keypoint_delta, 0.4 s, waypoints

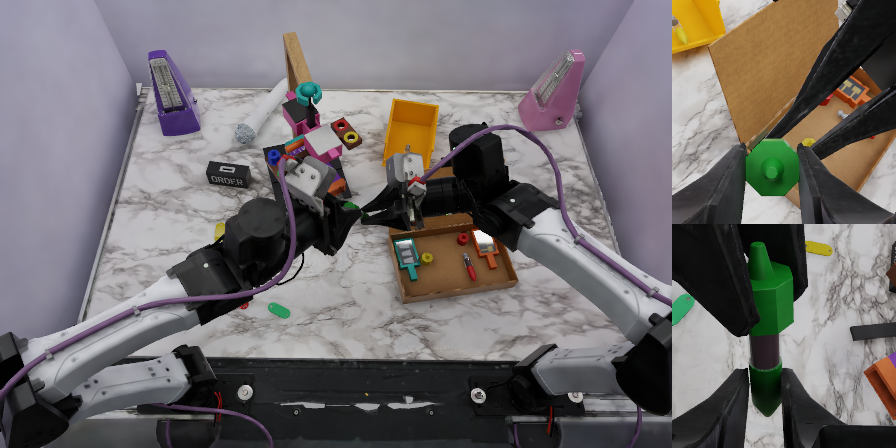R 60 676 409, -96 27 0, -7 -24 97, 13. L 29 643 399, 68 13 72, 73 -21 -65, 21. Camera 936, 1 87 50, 100 -1 0

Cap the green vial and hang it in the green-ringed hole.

R499500500504508461497491532 L499500501494507504512502489
